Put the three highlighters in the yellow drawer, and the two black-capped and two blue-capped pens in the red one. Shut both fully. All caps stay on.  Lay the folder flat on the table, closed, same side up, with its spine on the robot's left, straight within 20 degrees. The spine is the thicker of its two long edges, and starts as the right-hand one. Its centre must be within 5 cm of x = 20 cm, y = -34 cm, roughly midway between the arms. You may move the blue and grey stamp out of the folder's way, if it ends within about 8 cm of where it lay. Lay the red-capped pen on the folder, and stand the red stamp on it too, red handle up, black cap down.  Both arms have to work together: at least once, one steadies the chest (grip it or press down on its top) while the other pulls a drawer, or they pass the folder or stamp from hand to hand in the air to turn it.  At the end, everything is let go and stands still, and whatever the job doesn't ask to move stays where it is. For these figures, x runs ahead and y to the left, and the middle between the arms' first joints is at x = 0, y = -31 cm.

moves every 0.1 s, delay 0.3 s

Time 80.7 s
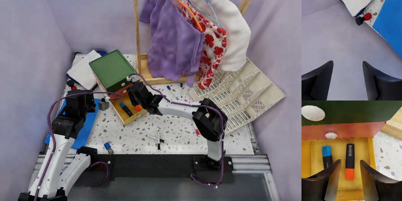C560 R479710379457551575587500550038 L418676357479553582499584445055

R541496499497533499518
R548499500498533499513
R552501500498534499500
R557503499499534498500
R560503499499534498500
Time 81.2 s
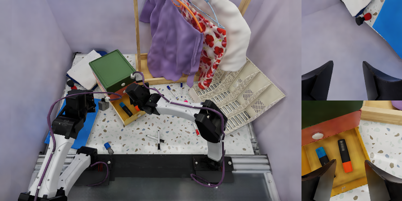C560 R487708378480555581597503522055 L418676357479553582499584445055

R562503499500533498500
R565504500500533497500
R552501500501526496500
R552502497501525495500
R554504496501526495500
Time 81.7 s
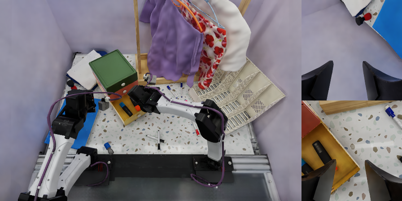C560 R502712377508559580599504488055 L418676357479553582499584445055

R547503497501522495500
R551506497501523494500
R554509496501525493500
R547507495500520492500
R551509494500522491500
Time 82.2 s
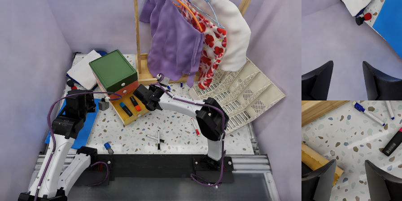C560 R516715377528561574592505461055 L418676357479553582499584445055

R554509493500524491500
R546505494500519491500
R549507494500521491500
R550507494500523491500
R552513494500525491500
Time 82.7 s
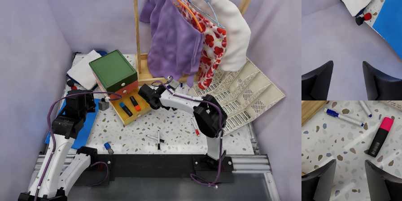C560 R528721376546562564579505439055 L418676357479553582499584445055

R551515495499525491500
R539509495500519492500
R529505497500512493500
R522503498500507494500
R520504499500504494500
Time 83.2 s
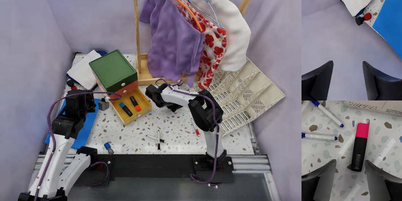C560 R543730376563561547559502419055 L418676357479553582499584445055

R520506498499503493500
R520507496498502493500
R518504494497501492500
R517503495497500492500
R517502495497500492500
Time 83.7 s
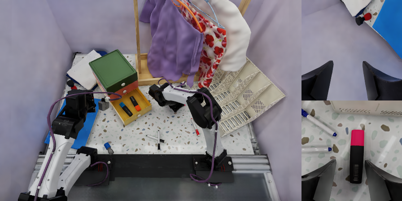C560 R547733377567561543551504414055 L418676357479553582499584445055

R518504495497500492500
R520505494497500491500
R519504494496499491500
R517501493496499491500
R516498493496499491500
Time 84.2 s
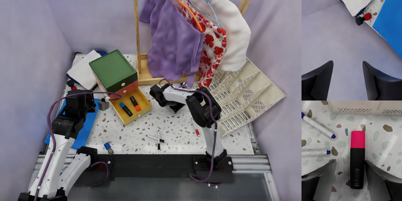C560 R548736378567561542550505413055 L418676357479553582499584445055

R516498493496499491500
R516498493496499491500
R516498493496499492500
R514498493497499492500
R511498493497499493500
R507498495497499495500
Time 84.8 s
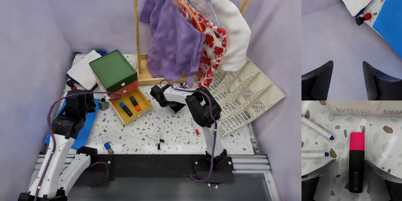C560 R549737378568560542550505413055 L418676357479553582499584445055

R504498497498500497500
R502497499
R500497500
R499498502
R498498503
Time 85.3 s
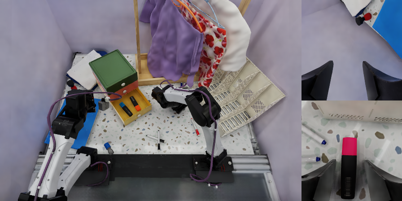C560 R553737376571557540550498414055 L418676357479553582499584445055

R497498503
R497498503
R497498503
R497498503
R497499503
R498499502
hold
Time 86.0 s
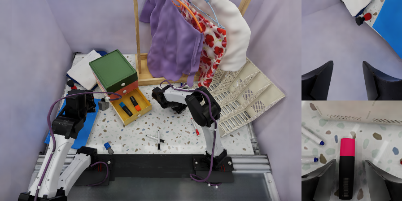C560 R553737376572557540551497414055 L418676357479553582499584445055

hold
hold
R500501500501500501460
R500501500501500501460
R500501500500500500460
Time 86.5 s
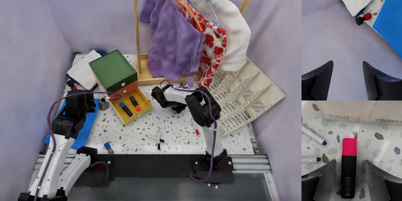C560 R552737377571557540551498414055 L418676357479553582499584445055

R500501500500500500474
R500501500500500500474
R500501500500500500474
R494489497500499500490
R488477494
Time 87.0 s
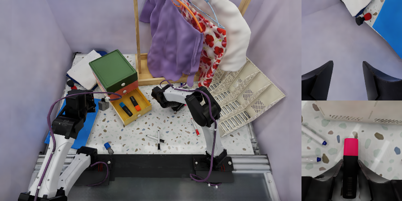C560 R552737377571557540550498414027 L418676357479553582499584445055

R477464492501491501490
R467454491501484501490
R464454490501477501490
R465454494502474501490
R467460498502473500490
R467468499502472498490
R463473500502471498490
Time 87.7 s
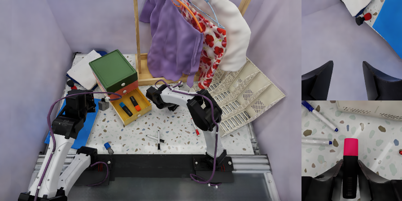C560 R543727375564558550561500421027 L418676357479553582499584445055

R460475500502470498490
R458473501503470499490
R456472502504470500490
R453472502504470501490
R451474500504470501490
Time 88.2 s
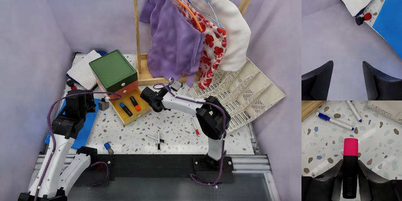C560 R531718374545557568583500445027 L418676357479553582499584445055

R450476499503469502490
R449477498503469503490
R448477498503468504490
R446476498504468504490
R445477497505467505490
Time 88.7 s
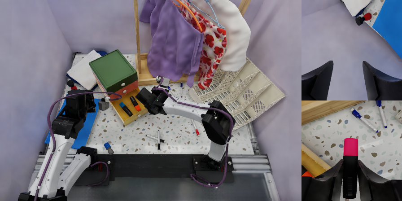C560 R516712375522554581597499474027 L418676357479553582499584445055

R445477496505466505490
R447478496505466505490
R447477496506466506490
R448479497507465506490
R448482496507465506490
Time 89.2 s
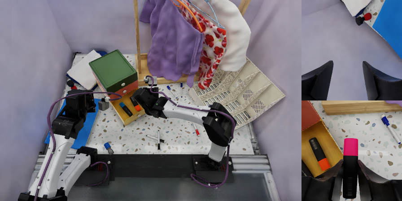C560 R502709375496553585600497506027 L418676357479553582499584445055

R452487498508466506490
R456492500508467507490
R463500502507473506490
R469505505505479505490
R473505506504484505490
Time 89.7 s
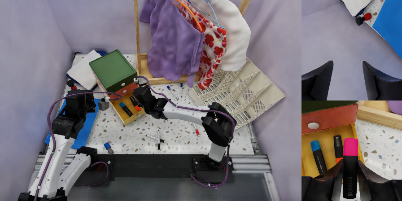C560 R489708375468550581592497538027 L418676357479553582499584445055

R476502504504487506490
R479497502504489506490
R481495503504491507490
R483497503504492506490
R484499503503493506490
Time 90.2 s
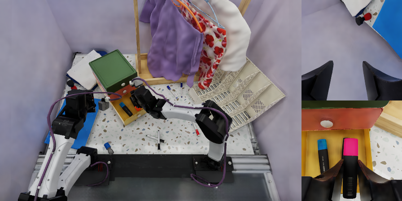C560 R483713377455549575585497553027 L418676357479553582499584445055

R485500503503493505490
R485497502503494505490
R486494501503494506490
R487491500503494506490
R487489500503494506490
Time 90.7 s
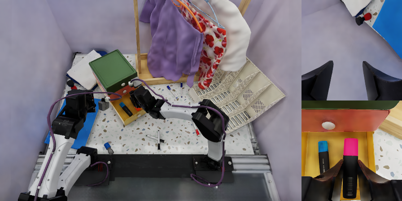C560 R482715378453548574584497555027 L418676357479553582499584445055

R487489500503494506490
R488490500503494506490
R489491500503495505490
R492493500502496504490
R496495500501498502490
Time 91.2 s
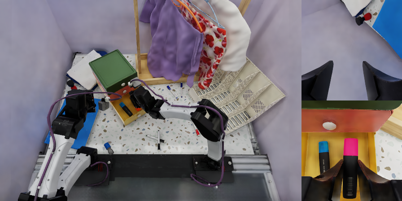C560 R480716378452547574583497556027 L418676357479553582499584445055

R498498500
hold
hold
hold
R500507499
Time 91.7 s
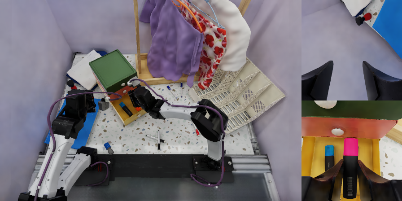C560 R478714378447544573581499559027 L418676357479553582499584445055

R498513498
R496519498
R494523497
R493523497
R492521498
R489518499
R486517500
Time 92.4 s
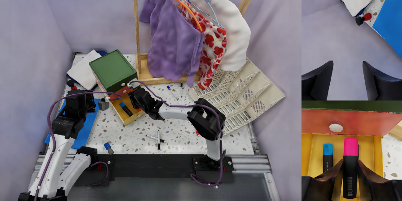C560 R478719378447545572580499559027 L418676357479553582499584445055

R484515502
R481511506
R477503509502502503490
R476498510502502504490
R483499506501502503490
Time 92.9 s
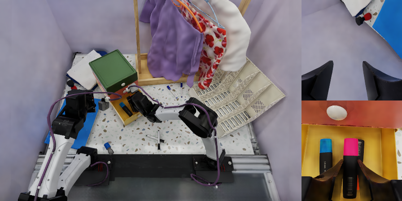C560 R475729378448547571580498560027 L418676357479553582499584445055

R489499502
R493500499500501501514
R494500499500501501512
R493500499500501501511
R494498499
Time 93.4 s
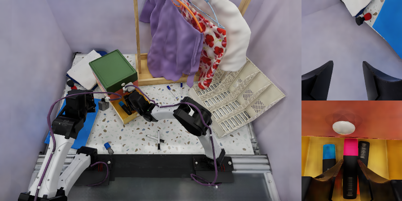C560 R471730381447544572580499560027 L418676357479553582499584445055

R495494500
R498494501
R508490497
R517486492
R525477487
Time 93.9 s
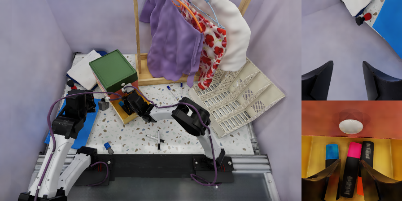C560 R469731380447544572580499560038 L418676357479553582499584445055

R531467485
R527451489 L510507498500503500500
R523446493 L520515496499507500500
R519461495 L520516495499507500500
R522475495498500497500 L524521493498507500500
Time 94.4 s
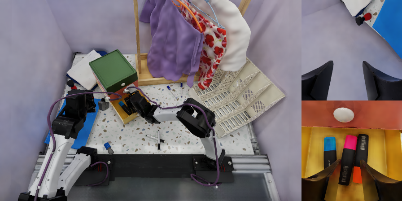C560 R474726377447544573581499559038 L418676357479553582498584445055

R525483497497500495500 L525523492498507500500
R528481499497500495500 L532529490497510500500
R523481500498500497500 L521524492498506499500
R530483503497499497500 L519522491498504499500
R537490506496498497500 L522523491498505499500
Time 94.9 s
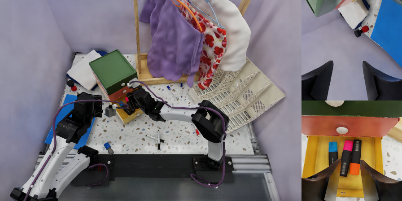C560 R478712376447543573581500558038 L430682355492555583489582444055

R546496509495498496500 L530528489498508500500
R539499505496497496500 L522523492498506500500
R538506501495496495500 L520521492499504499500
R537512499494495494500 L522520492500505499500
R544517501493495494500 L530526490500508499500
